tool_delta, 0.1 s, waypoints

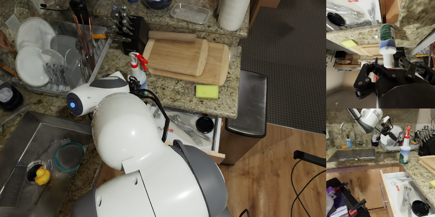R -152 711 555, 31 61 73, -92 0 39, 88. Camera 1073, -1 87 50, 100 1 0

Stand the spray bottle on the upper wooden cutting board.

R476502546500501500500
